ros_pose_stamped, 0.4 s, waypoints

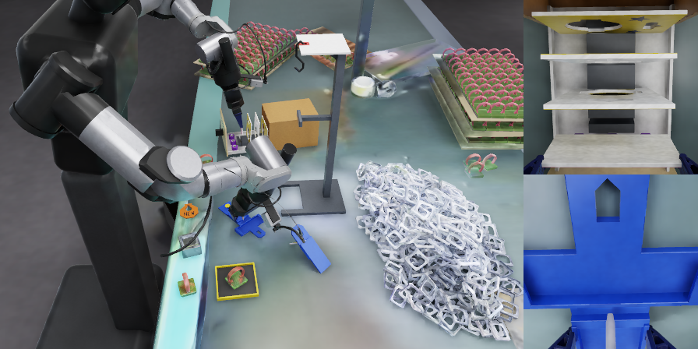R 338 -56 16, -23 26 -94, -75 -66 0, 44. L 331 322 112, 24 6 -97, 18 -98 -1, 83. Camera 384 -1032 962, 1 78 -63, 100 -2 -1
right_pose: {position: {x: 0.3378, y: -0.0561, z: 0.0155}, orientation: {x: -0.897, y: 0.407, z: 0.159, w: 0.072}}
right_gripper: {position: 0.0437}
left_pose: {position: {x: 0.3310, y: 0.3218, z: 0.1116}, orientation: {x: -0.988, y: -0.091, z: -0.125, w: 0.017}}
left_gripper: {position: 0.0829}

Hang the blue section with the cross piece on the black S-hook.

right_pose: {position: {x: 0.3332, y: -0.0419, z: 0.0632}, orientation: {x: -0.937, y: 0.318, z: 0.114, w: 0.089}}
right_gripper: {position: 0.0313}
left_pose: {position: {x: 0.3278, y: 0.2675, z: 0.1629}, orientation: {x: -0.970, y: -0.240, z: -0.042, w: -0.017}}
left_gripper: {position: 0.0721}
